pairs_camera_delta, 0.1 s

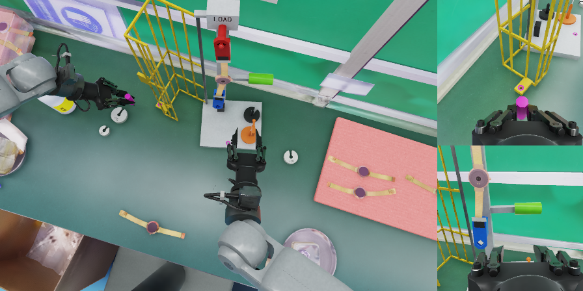R 73 -35 797, 7 -77 63, 100 7 -2, 49. L -271 -142 958, 63 6 77, 20 95 -23, 17. Camera 997, 0 -24 -97

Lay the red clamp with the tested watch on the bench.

R: position x=-17 y=-33 z=-62 rotation rx=-3.0 ry=-0.4 rz=-0.4 grip=+1 | L: position x=+0 y=+0 z=+0 rotation rx=+0.0 ry=+0.0 rz=-0.1 grip=-17
